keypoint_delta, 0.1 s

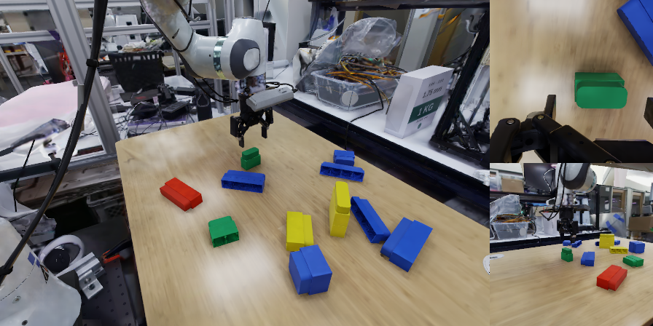R 11 379 692, 2 100 -1, -82 1 -58, 87. Camera 474, -2 55 83, 100 4 0

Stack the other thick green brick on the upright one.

R471469459510501483499497484
